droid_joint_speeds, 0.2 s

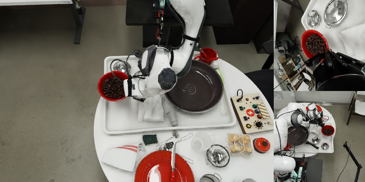R joints -2 60 -20 -84 -16 131 32, 597 -304 122, -29 -42 -86, 48 71 -51, 7. Camera 1022 -256 980, -46 0 -89, 1 100 -1

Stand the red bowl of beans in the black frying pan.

[0.00, 0.02, 0.00, 0.01, 0.00, 0.00, 0.00, 1.00]
